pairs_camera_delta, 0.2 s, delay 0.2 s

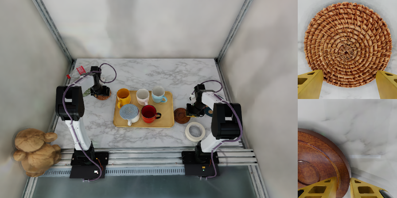R 259 104 1029, -16 50 85, 99 14 10, 15. L -315 -30 1097, -1 32 95, 100 3 0, 60. Camera 951, 0 -52 -85

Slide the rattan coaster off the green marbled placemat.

R: position x=+12 y=-9 z=+4 rotation rx=-1.0 ry=-1.3 rz=+0.5 grip=-8 | L: position x=+0 y=+6 z=+13 rotation rx=-0.8 ry=+0.1 rz=+0.0 grip=-1
